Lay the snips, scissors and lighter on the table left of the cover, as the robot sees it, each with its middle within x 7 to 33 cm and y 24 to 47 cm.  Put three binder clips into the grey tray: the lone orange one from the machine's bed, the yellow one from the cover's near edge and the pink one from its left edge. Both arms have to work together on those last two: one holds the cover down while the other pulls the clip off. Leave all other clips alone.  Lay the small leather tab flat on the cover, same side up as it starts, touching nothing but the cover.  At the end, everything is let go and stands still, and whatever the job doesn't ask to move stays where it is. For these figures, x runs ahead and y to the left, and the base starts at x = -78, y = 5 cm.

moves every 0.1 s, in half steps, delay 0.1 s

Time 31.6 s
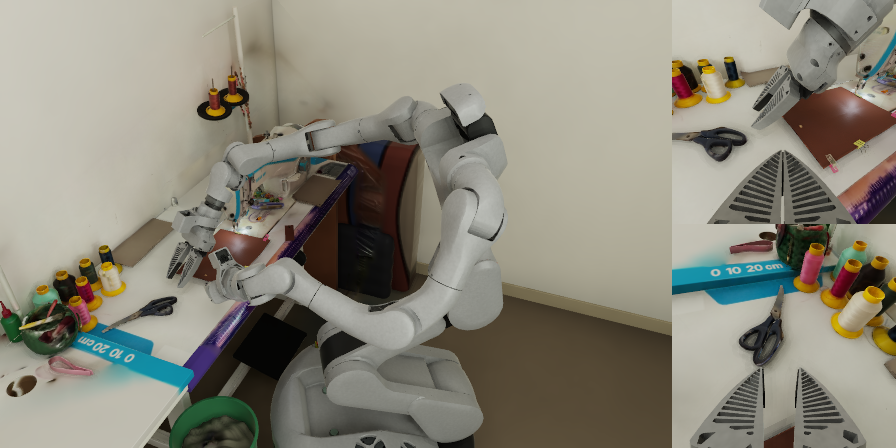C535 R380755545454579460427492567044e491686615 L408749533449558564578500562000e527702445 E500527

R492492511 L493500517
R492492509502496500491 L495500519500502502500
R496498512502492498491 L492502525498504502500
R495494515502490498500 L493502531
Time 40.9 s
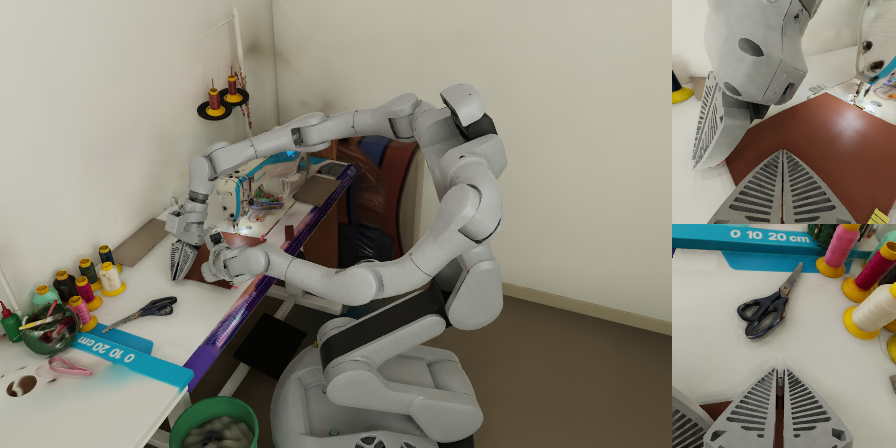C535 R378761553471586458411491544007e483677607 L398761568455558568584500555000e509694470 E500527

L502504498
L502504498
R500490500 L502492498
R500480500 L502480498
R500470500 L500470500
R502468500 L498462502
R504474503498506500494 L500470490
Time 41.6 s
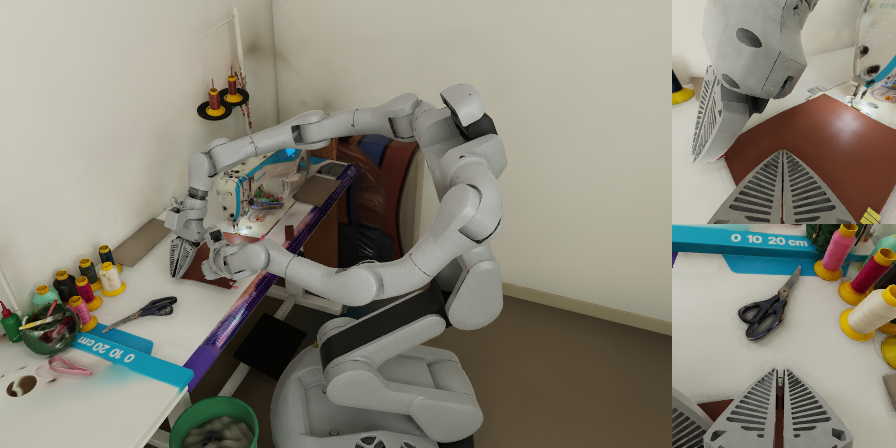C535 R378757553471587459411491544007e483676609 L399758568456559568584499555000e510694469 E500527

R506478503498512502494 L500478478
R509484506496514499494 L502488472502498502500
R515490508496514497494 L504490472
R511490508496512499494 L504494474502498500500
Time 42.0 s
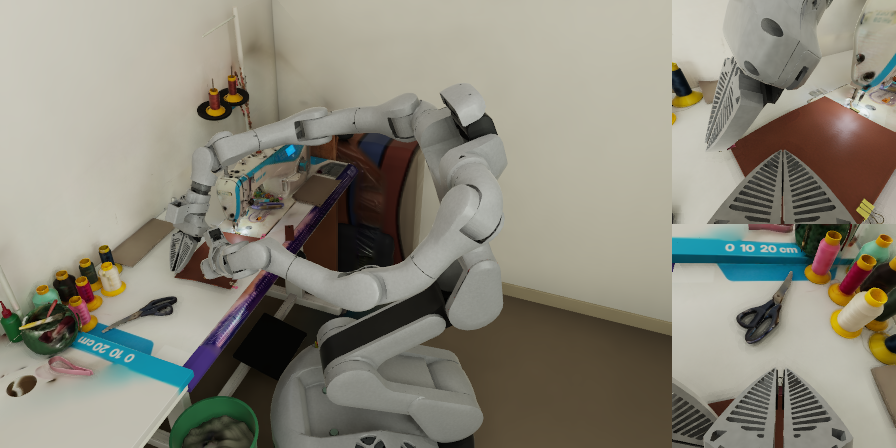C535 R379753555467586461415491551007e484675613 L399755563455559567583500555000e511695465 E500527

R511494506496510499494 L504492474
R511500508496510497494 L506490475502496500500
R511502506496512497494 L504488472
R512500504496512499494 L504490472
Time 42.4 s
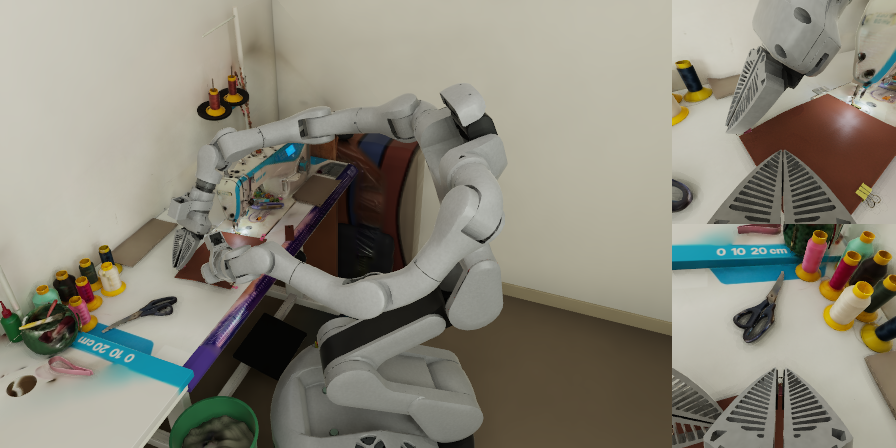C535 R380751556464585462419491558007e486676616 L400754558454559567582500557000e514698462 E500527

R514502504496512499494 L504490472502498500500
R513504506498510498494 L506490475
R513504506498510498494 L506490475502498500500
R508500501496506497494 L505490485
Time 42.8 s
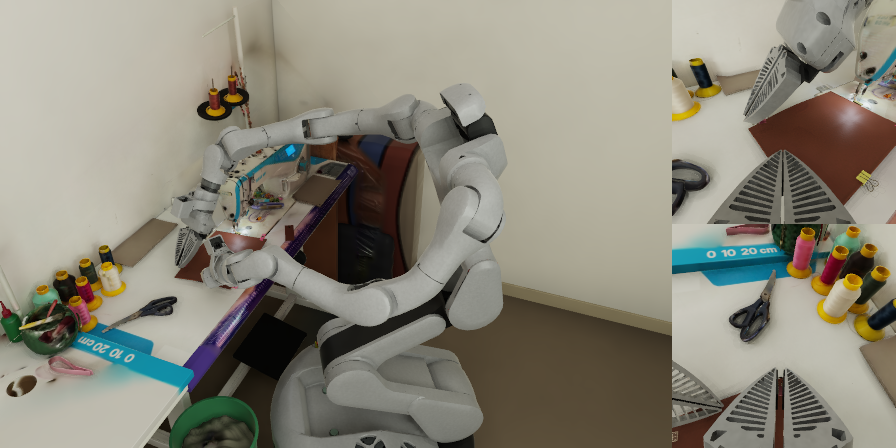C535 R381751558461585464424492564007e488678619 L401754552453558566581500558000e517699458 E500527

R510502502496508497494 L505492485502498500500
R510500504496510499494 L505490481
R514502504496510499494 L506490475502498500500
R515504507496510497494 L506488473502498502500
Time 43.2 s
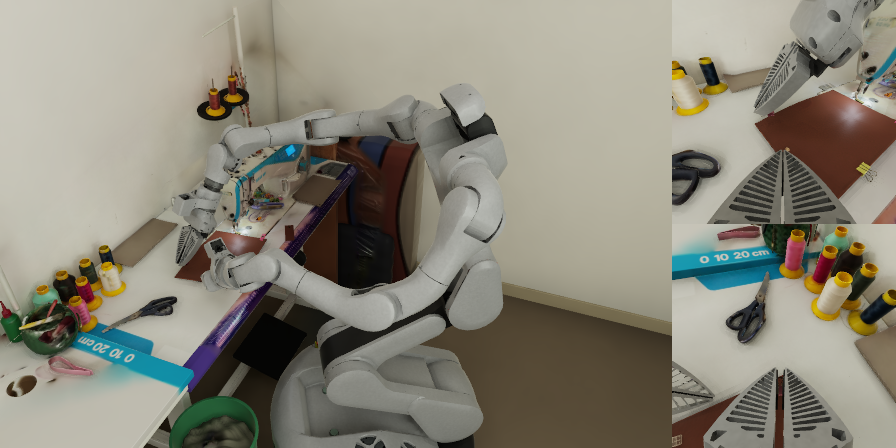C535 R382750559458584465428493569007e489680620 L402753547452558565580500560000e519700455 E500527

R513504506498512498494 L506490475502498502500
R511504506498512498494 L506490475502498500500
R514504502496510497494 L506490475502498500500
R512504498496506497494 L505490485
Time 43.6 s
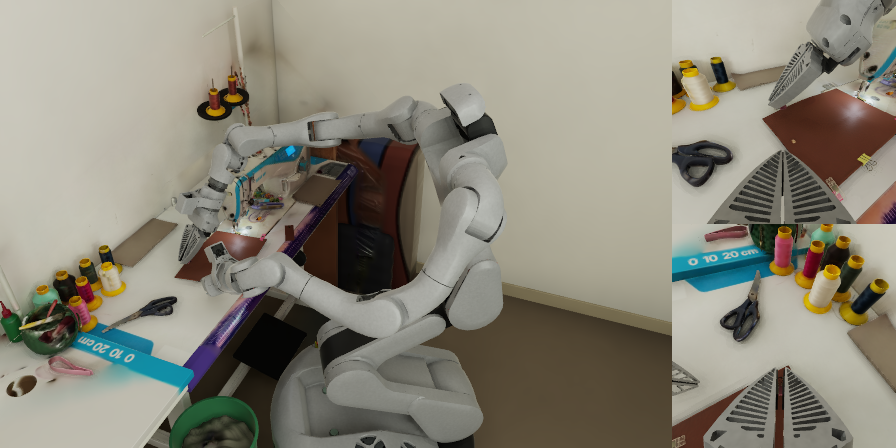C535 R383750561456584468434494575007e491682620 L403752542450558564579500561000e522701452 E500527

R512504500496506497494e506498513 L505492485500498500500
R512500502496508499494e508498515 L505488479
R505492509498510502494 L506488475502498500500
R507496505496512499494 L506490475
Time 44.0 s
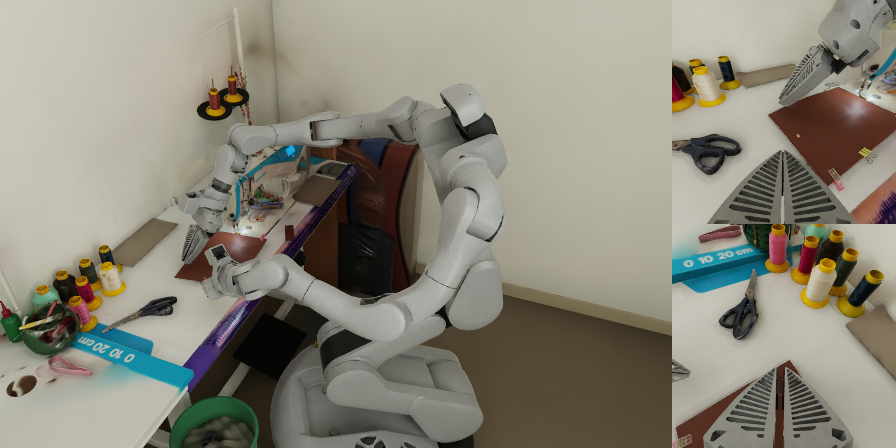C535 R385750562454583469438495578007e493683622 L404751537449558563578500563000e524702449 E500527

R514504504496512497494 L506490475502498500500
R516506503496510499494e510502514 L506488473
R518506503496510499494e511498518 L506490475502498500500
R505498509500506500494 L505492485
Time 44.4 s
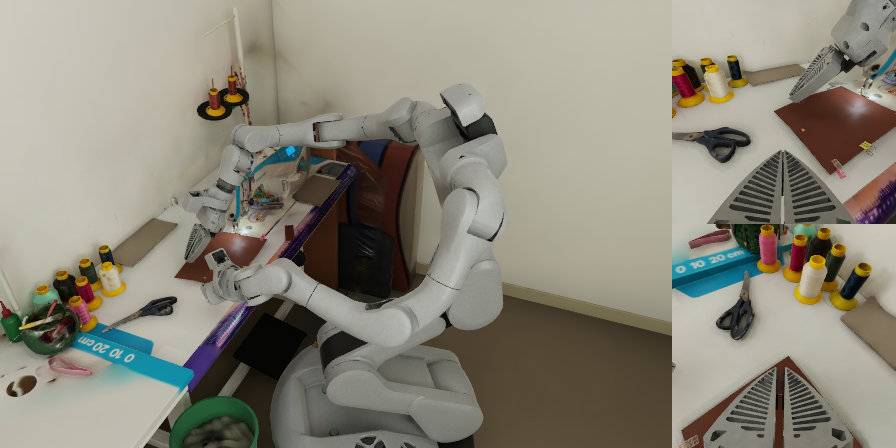C535 R387750564452583471445497583007e494684623 L405750531448558563577500564000e527702446 E500527

R505496505498506500494 L504492486502498500500
R509496506496510499494 L505490481
R515500507496510499494 L506490475502498502500
R519506509498510500494e517498523 L506490473
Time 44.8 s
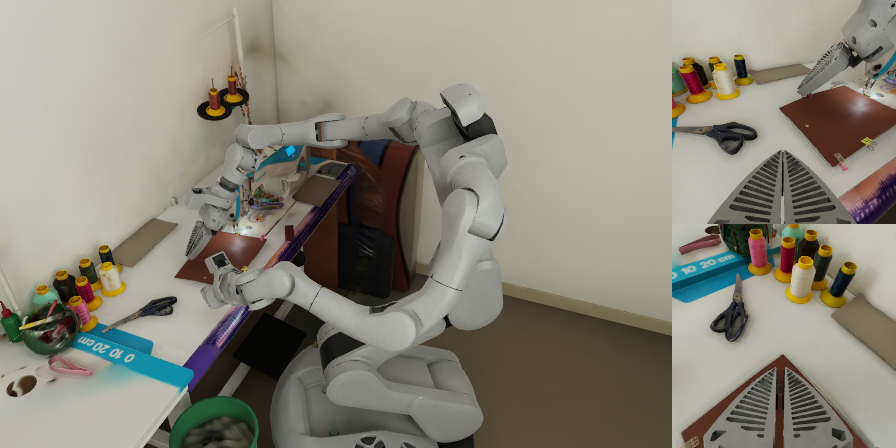C535 R387749566449582474450497587007e496685625 L406749527447558562576500565000e529703444 E500527

R519504509498510500494e516494527 L508490475502498500500
R508494513498512502494 L506486475
R508494511496512501494 L506488475502498500500
R510500504496506499494 L503492484
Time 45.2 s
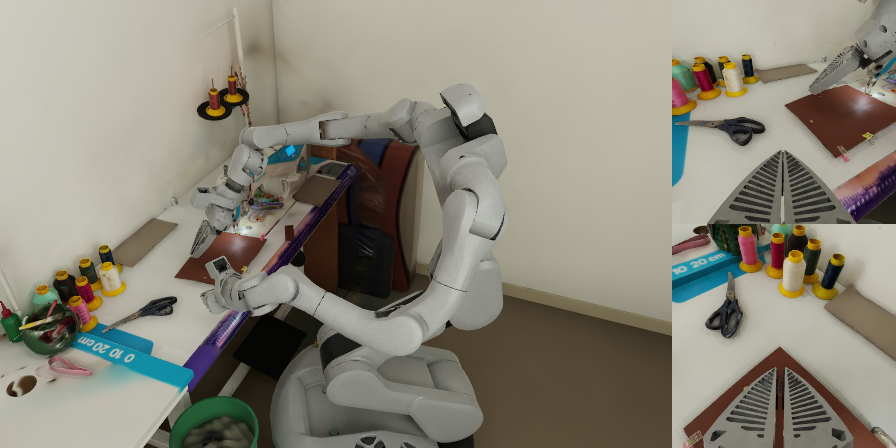C535 R390749568447582477457497590007e499685629 L407748521446557561575500567000e532703441 E500527

R512502504498506500494 L504492486
R515498507498506502494 L505488481502498502500
R519500509496506501494e520494528 L506488475
R518502511496508499494e520492528 L508492475500498500500
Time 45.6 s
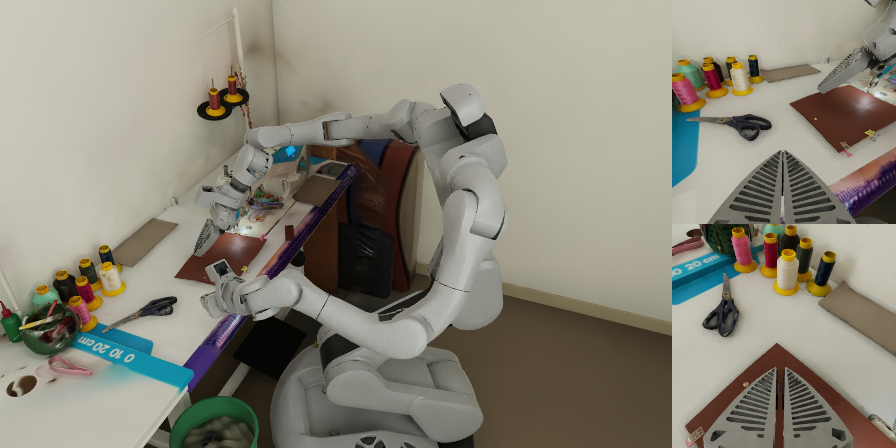C535 R393749570446581478460498592007e502686631 L408747517444557561574500568000e534703439 E500527

R516500515498508502494 L506490475
R516500511498506502494 L506488475502498502500
R518502511498506500494 L504488474
R511500506 L504492488
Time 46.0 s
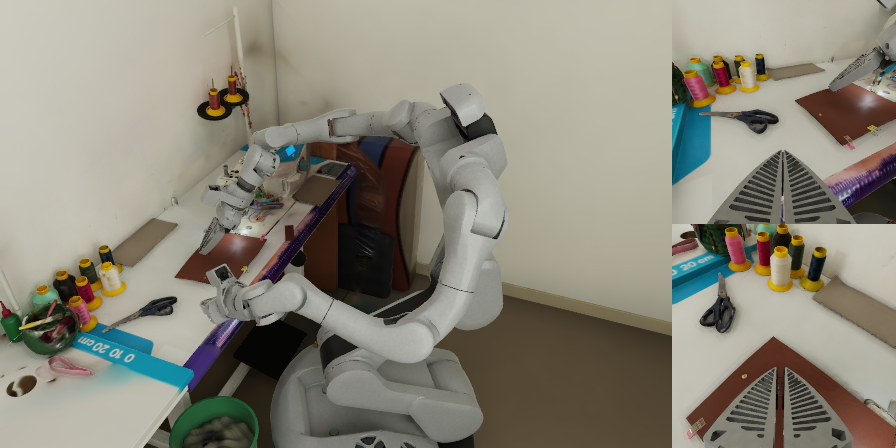C535 R396749572444581480465498594007e506685636 L409747511443557559572500569000e537703437 E500527

R511500506498504502494 L502488486502498502500
R513498506 L505486481
R519502509498504502494 L506488475
R518502511 L506490475502498500500
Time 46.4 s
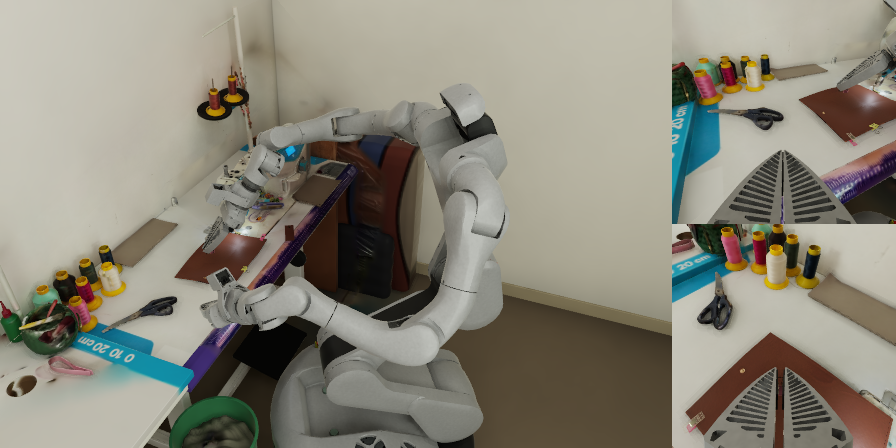C535 R398749574443580481467498594007e508685639 L410746506442557559571500570000e539703435 E500527

R521504509 L504488474
R519502509498504500494 L506490477500498500500
R519500509 L506488477
R511500506 L504488486
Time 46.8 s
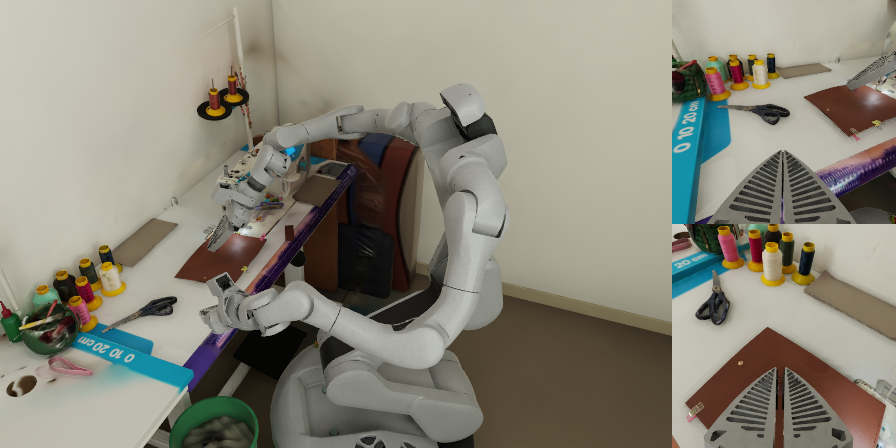C535 R402749577442579482469498595007e512684642 L411745500441557557570500572000e542703433 E500527

R515500508498502502494 L505490485502498502500
R521500509495504503494 L505488481
R528504513496504501494e535500520 L506490477
R530506515498504502494e534502518 L504488478502498502500
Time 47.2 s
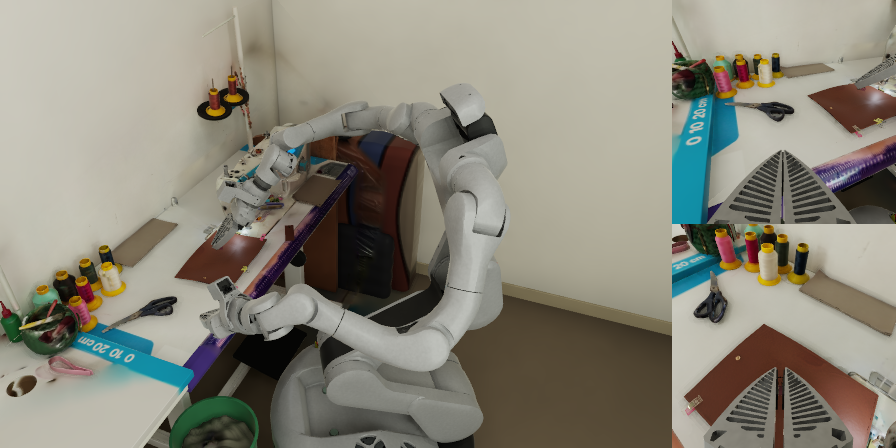C535 R404748579439578483471498596007e517683646 L412744496440557557569500573000e544702431 E500527

R536516516498504500494 L504488476
R532512517498504500494 L506488477
R528506517498504500494 L506488477502498502500
R523504510498504500494 L503488484
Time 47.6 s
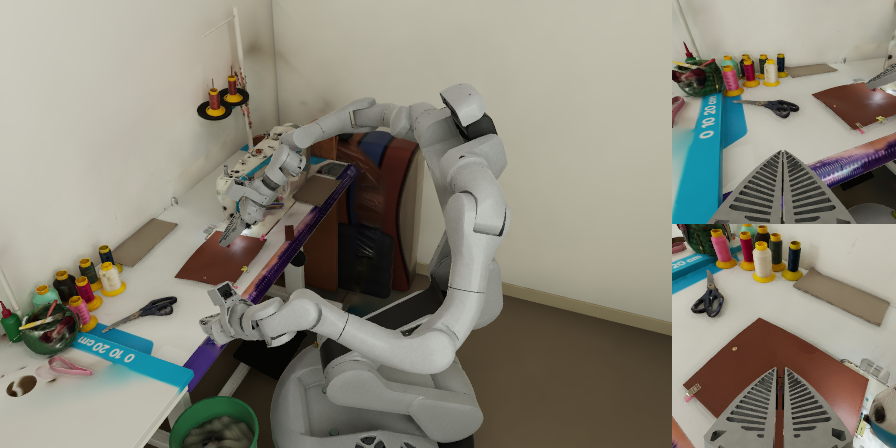C535 R409750583438577484474498596007e523681650 L413743490439556556567500574000e546702429 E500527

R523504510498504502494e527504508 L502492498
R522502514e533504509 L500492502
R540524517500504498494 L499490504
R536516516500504500494 L497490504
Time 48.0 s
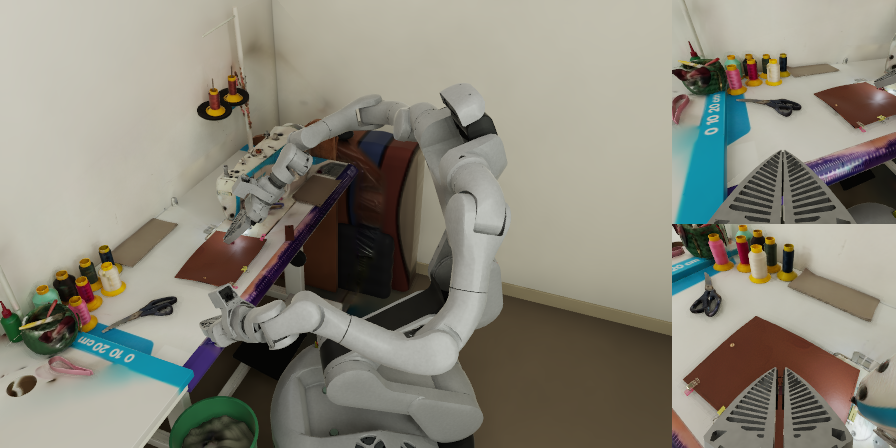C535 R413749586436575485476499597007e528679652 L413743489439556555567500575000e548702429 E500527

R530510515498504502494 L497490504
R532510515498504500494e535490512 L497490504
R532510517498504500494e535500508 L498492502
R541532513 L498494502
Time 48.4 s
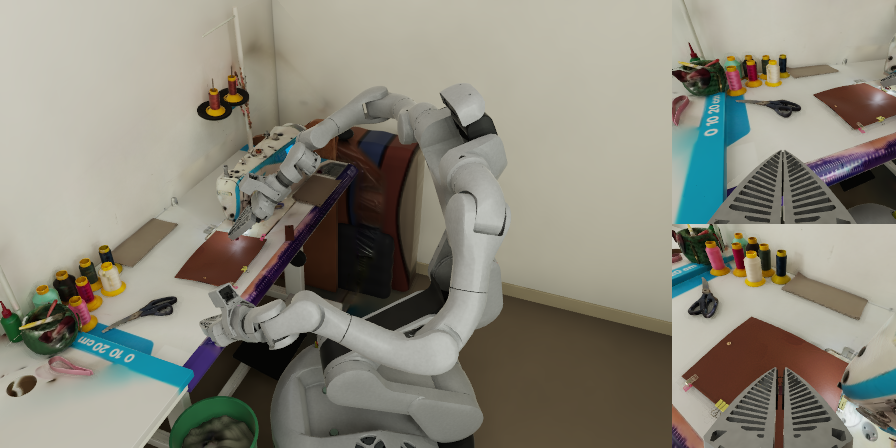C535 R416747589433573487479498598007e534675656 L413743489438556556567500574000e548702429 E500527

R539530510501502496494
R528512513500504500494e539532498
R534516518500504500494e550558490
R540520517498504498494
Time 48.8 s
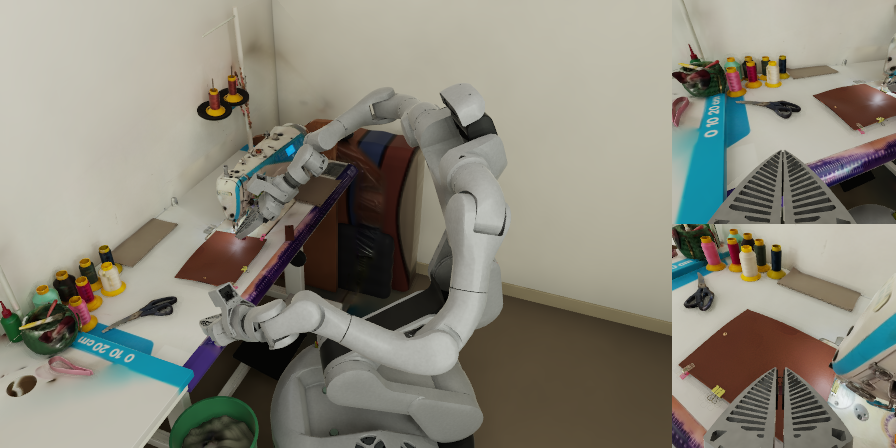C535 R420749592432572489481498598007e540677656 L413742489438556556567500574000e548702429 E500527

R538518514496506499494
R536516516e553546486
R534514518498504500494e551544484
R525508510
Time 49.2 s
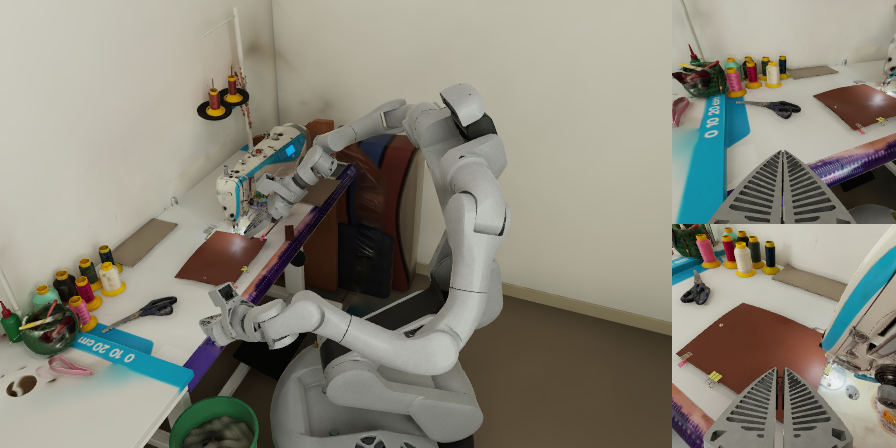C535 R426750596431572490484498599007e550685654 L413742489438556556567500574000e548702429 E500527

R522506512498504500494
R521504518500504502494
R527508519500504502494
R530508517498504500494
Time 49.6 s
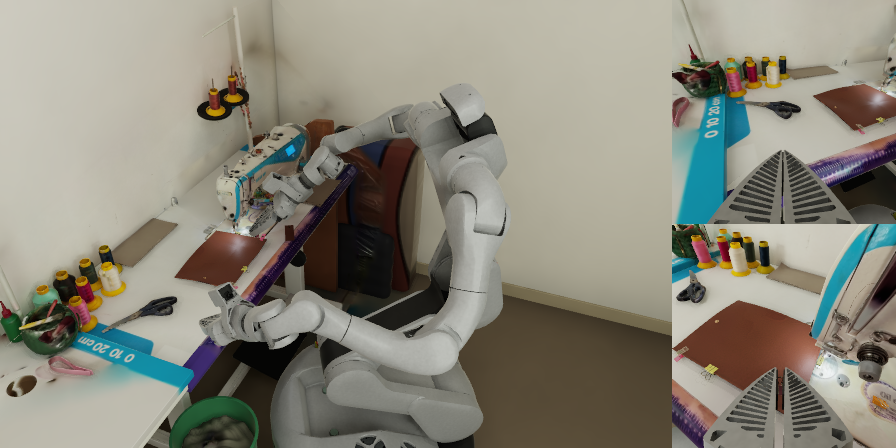C535 R430751599430571492486498599007e557689653 L413742489438556556567500574000e548702429 E500527

R530508517498504500494
R528506517498504502494
R530506517
R522506512498502500494
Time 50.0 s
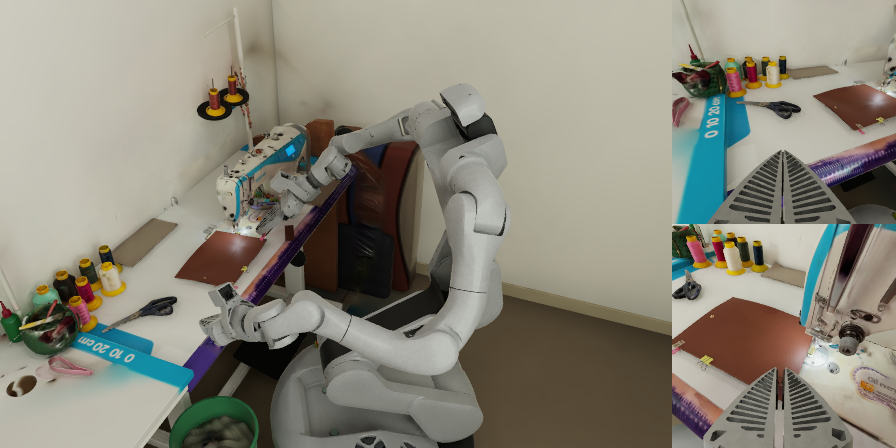C535 R435751603428569493489499599007e565690652 L413742489438556556567500574000e548702429 E500527

R520506513500504500494
R519502519
R520500524498504502494
R523504522498504502494e542506489
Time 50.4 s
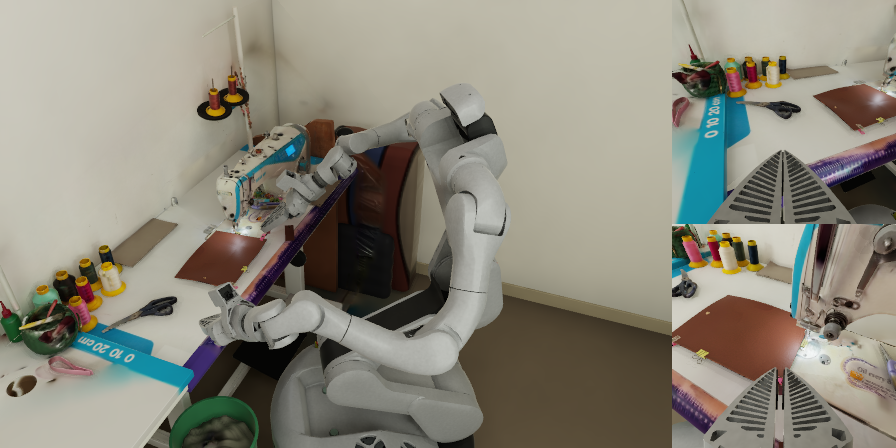C535 R438751606428569494491499600007e571690651 L413742489438556556567500574000e548702429 E500527

R523504522
R523504522498504500494
R525504522498504500494
R518502515
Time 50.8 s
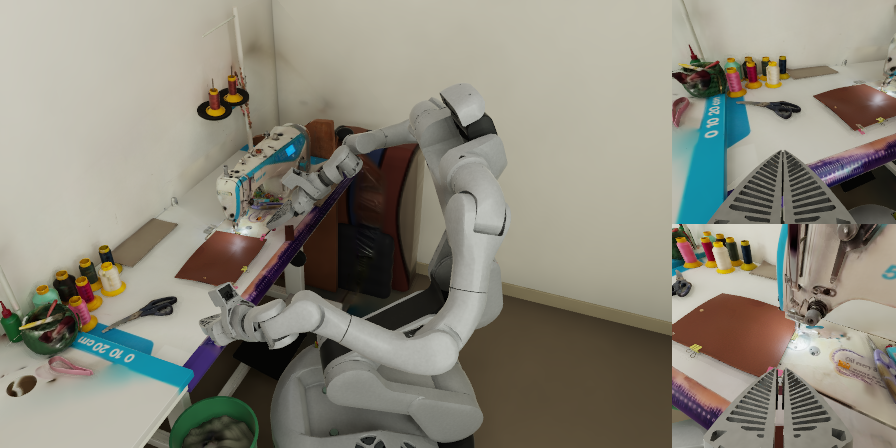C535 R442752610427568496493499600007e578691649 L413742489438556556567500574000e548702429 E500527

R516502517500502502494
R513500522500504502494
R516502527
R514500527498504502494
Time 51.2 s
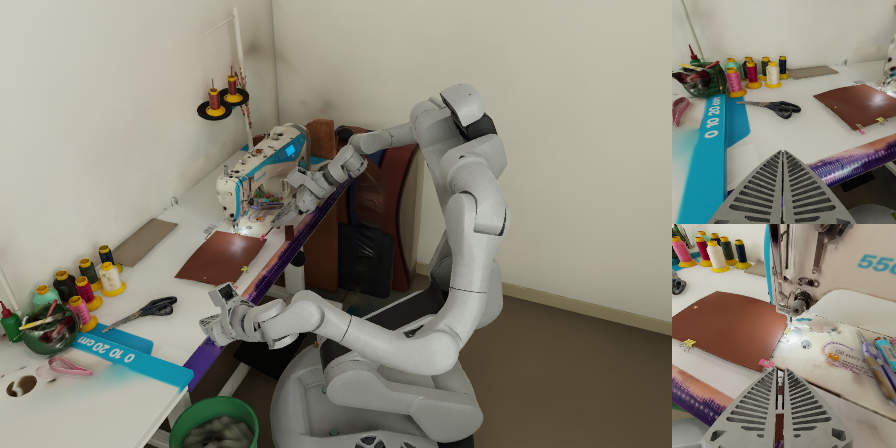C535 R445752614426568497495499600007e584690648 L413742489438556556567500574000e548702429 E500527

R516500527
R518500527500504500494
R518500527
R511498518
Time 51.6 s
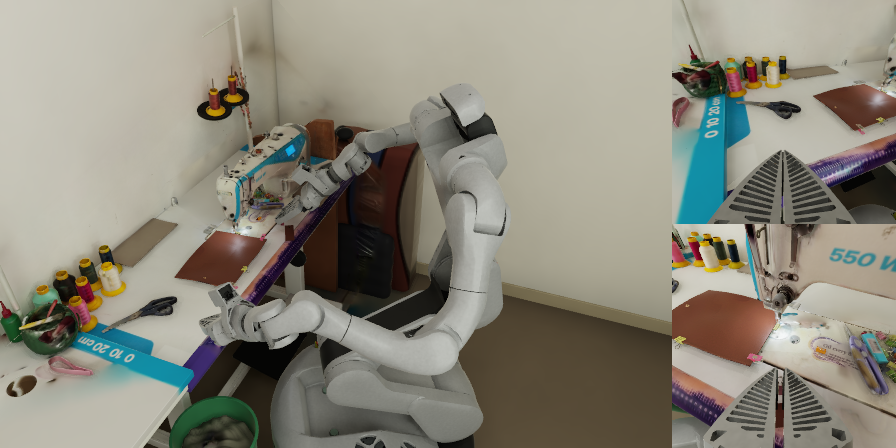C535 R448752620426567499497499600007e589688647 L413742489438556556567500574000e548702429 E500527

R511500520498502502494
R510498524e522498489
R513500531500504500494
R513502532
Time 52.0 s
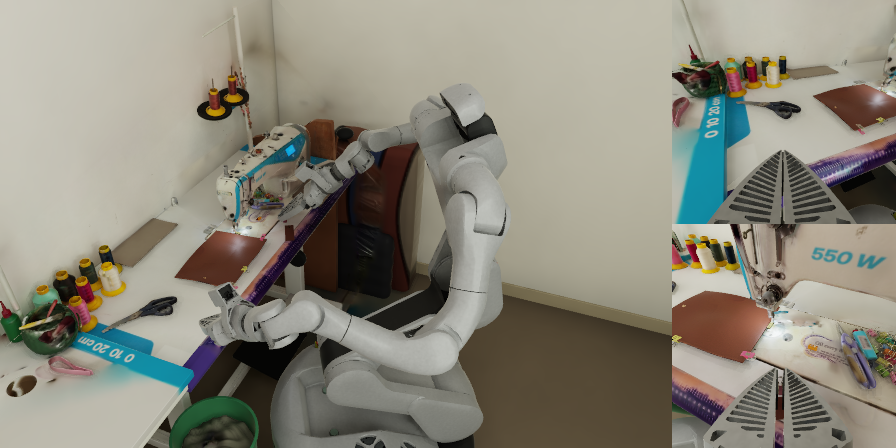C535 R450752624426567499498500600007e593687645 L413742489438556556567500574000e548702429 E500527

R513502531500504500494
R515502533
R513500532
R510502526
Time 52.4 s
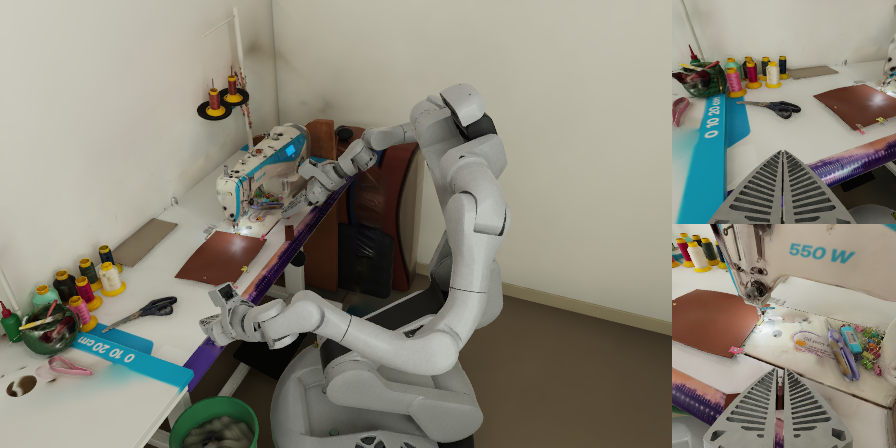C535 R453752629426567500500500600007e597685644 L413742489438556556567500574000e548702429 E500527

R510502526500504500494
R509498530
R511498532500504500494
R513500532
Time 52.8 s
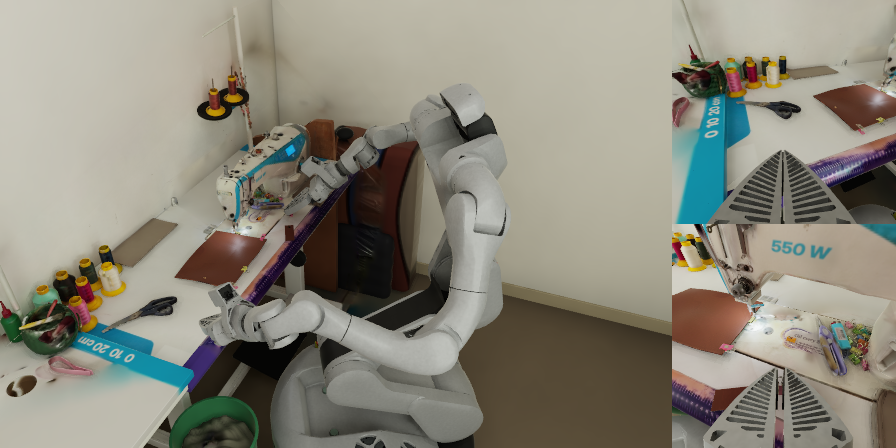C535 R455752633426567501502500600007e599684644 L413742489438556556567500574000e548702429 E500527

R513500532
R513500534500504500494
R513500534e514500490
R508500524
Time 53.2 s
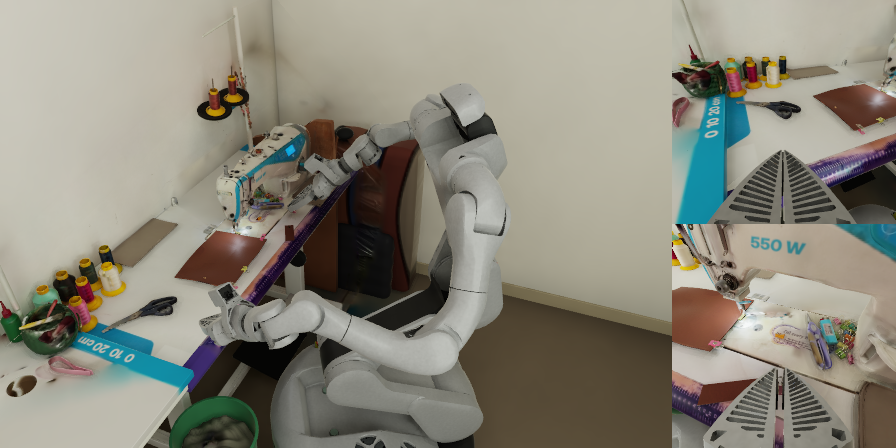C535 R457752639426567502503500600007e602682643 L413742489438556556567500574000e548702429 E500527

R508500526500504500494
R509498530
R511500532
R513500532500504500494
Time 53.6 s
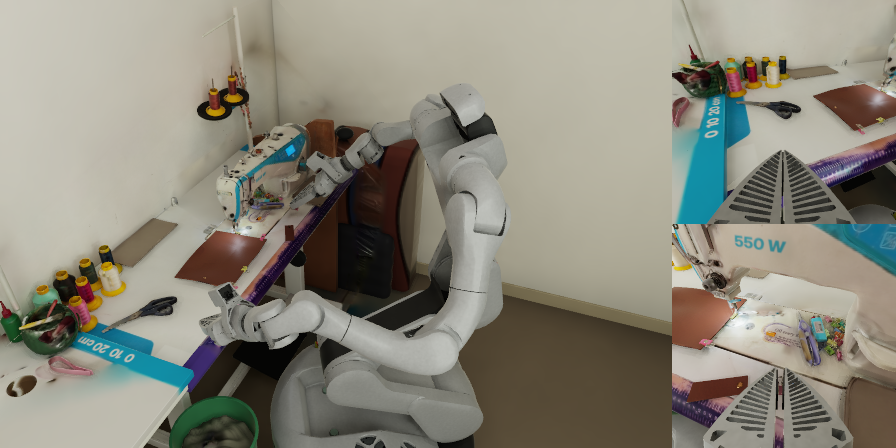C535 R459753644426567504505500600007e604682641 L413742489438556556567500574000e548702429 E500527

R513498532
R513498532
R513500534500504500494
R510500526
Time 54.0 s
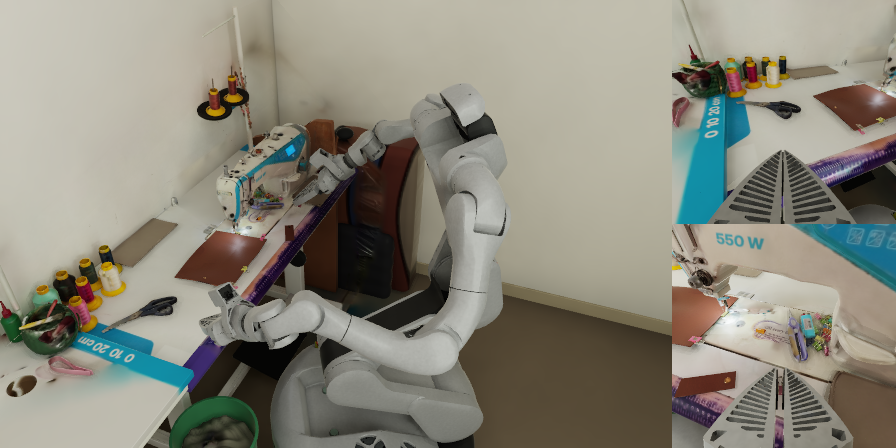C535 R461753649426567505506500600007e606680641 L413742489438556556567500574000e548702429 E500527

R508498526
R509496530
R513498534500504500494
R513500532
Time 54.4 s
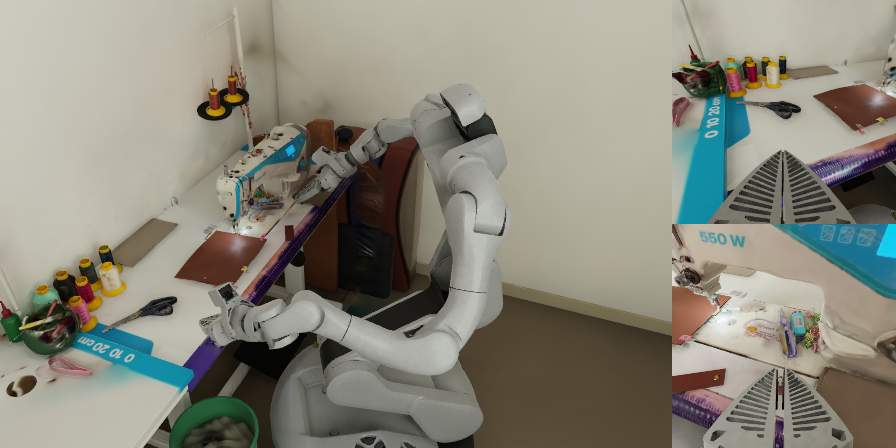C535 R463753654426567506508500600007e607679640 L413742489438556556567500574000e548702429 E500527

R511498532
R511498534500504500494
R513498534e508502491
R510498524
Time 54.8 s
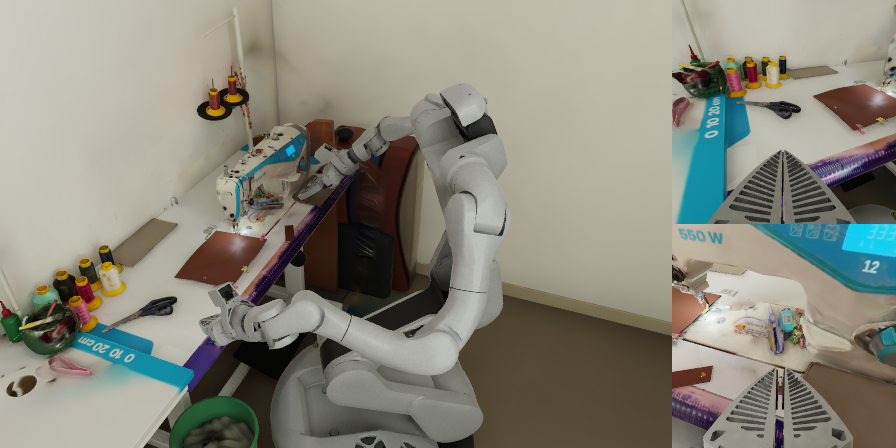C535 R466753659427567507509500600007e609678640 L413742489438556556567500574000e548702429 E500527

R508498526500504502494
R509496530
R509496532
R511498534502504500494
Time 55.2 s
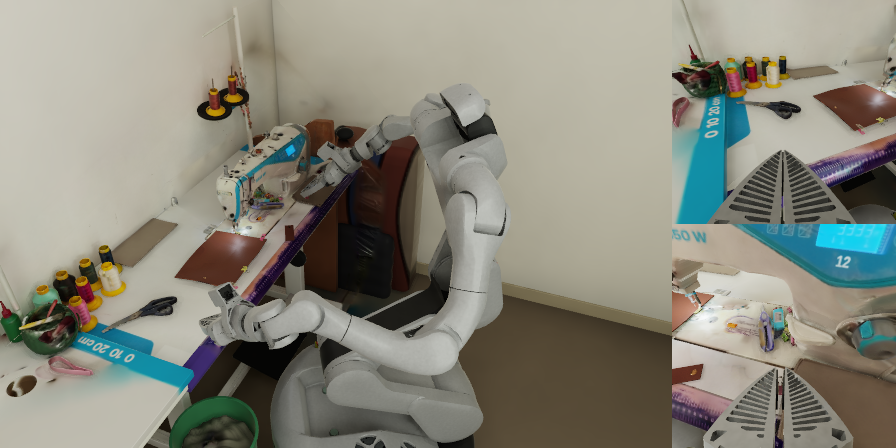C535 R467753664426567508511500599007e610679638 L413742489438556556567500574000e548702429 E500527

R513498534
R513496534
R513496534500502500494
R510498526
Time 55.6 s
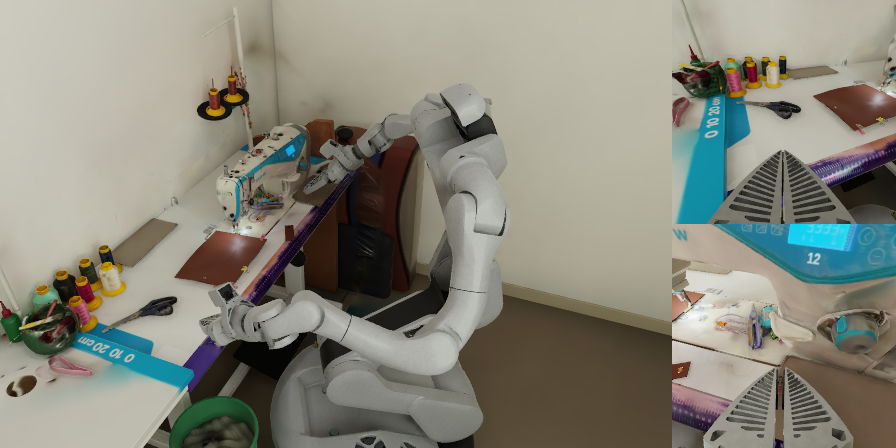C535 R470753669427567509512500599007e611678638 L413742489438556556567500574000e548702429 E500527

R510498524500504500494
R510496528
R511496532
R513498532500502502494
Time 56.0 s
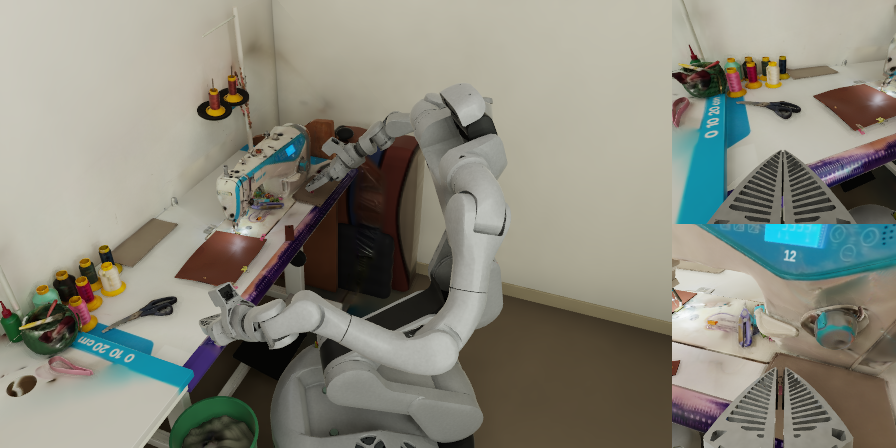C535 R472753674427567510514500599007e611677638 L413742489438556556567500574000e548702429 E500527

R513498534500504500494
R513496534
R513498531500504500494
R511500522e503506494
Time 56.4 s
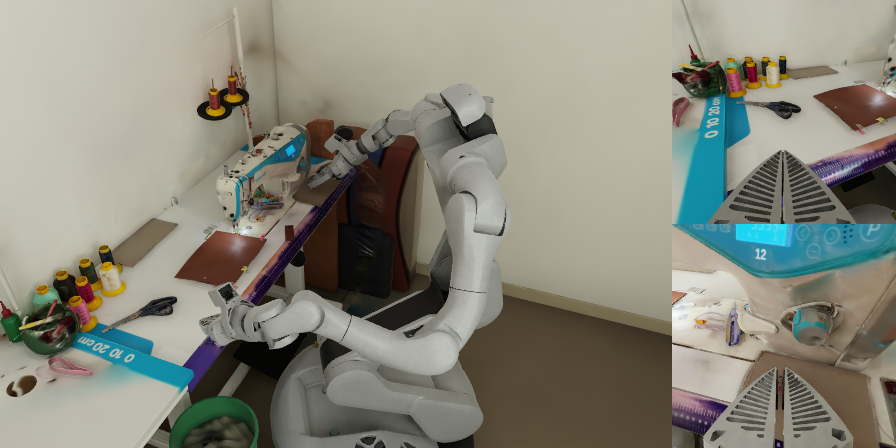C535 R474753680427567512516500599007e611676638 L413742489438555556567500574000e548702429 E500527

R508496524
R510496528
R511496532500504502494
R511496534
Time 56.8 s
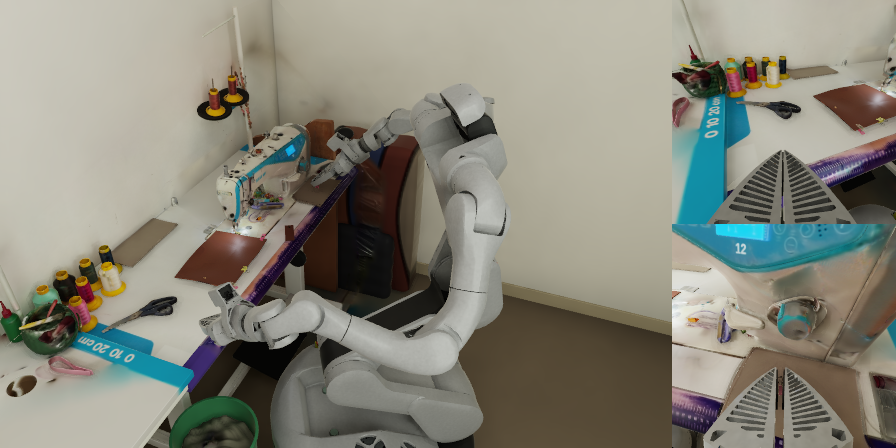C535 R476753684427568513517500599007e612677638 L413742489438555556567500574000e548702429 E500527

R511494534
R511494534502502500494
R511496532
R506496523500502500494
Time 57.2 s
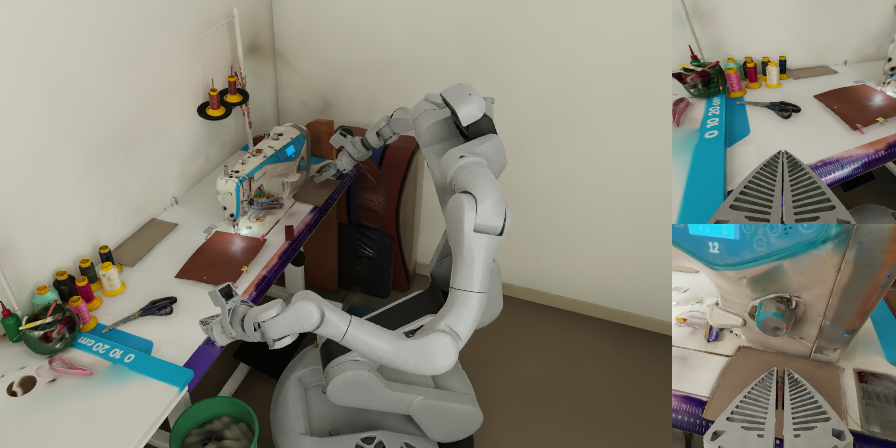C535 R478753690427567514519500598007e612677638 L413742489438555556567500574000e548702429 E500527

R508494526
R510496526500502502494
R511496530500504502494
R511496532
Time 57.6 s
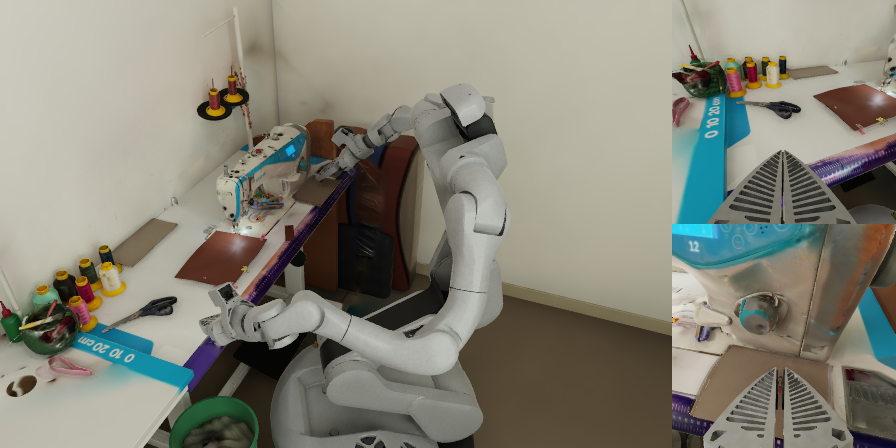C535 R480753694427567515520500598007e611676638 L413742489438555556567500574000e548702429 E500527

R511496532
R509494532502502500494
R509494532502504500494
R506494523
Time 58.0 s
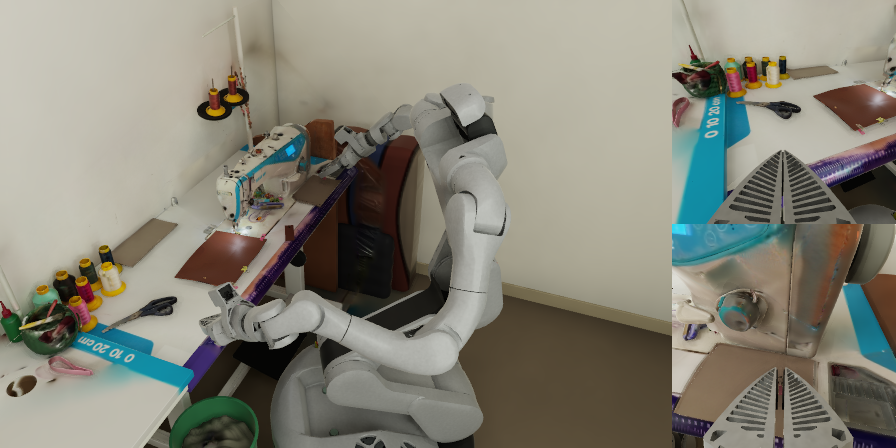C535 R483754700428567516522500598007e611676639 L413742489438555556567500574000e548702429 E500527

R508496524
R508494528500502502494
R509494534e494510501
R509494532500502502494
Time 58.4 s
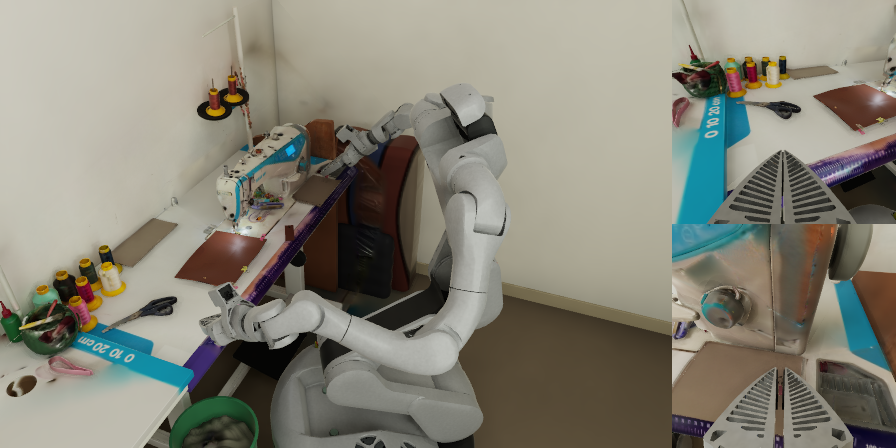C535 R485754704428567517523500597007e610676639 L413742489438555556567500574000e548702429 E500527

R509496532500504500494
R511496532
R509494532
R506494523500502502494
